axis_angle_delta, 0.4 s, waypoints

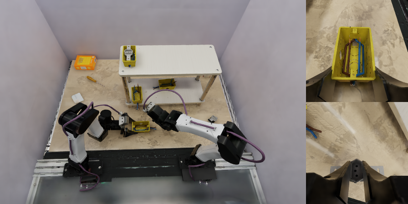R 218 -155 97, 56 0 -83, 63 -65 43, 23. L 213 25 30, 2 -98 -19, -100 -2 2, 60. Camera -166 -26 983, 50 -6 -87, -7 -100 3

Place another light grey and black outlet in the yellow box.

right position: 0.9 6.3 3.0; rotation: 0.62 -0.59 -0.52 25.8; gripper: 0.1
left rotation: -0.19 -0.95 -0.25 0.1; gripper: 1.9
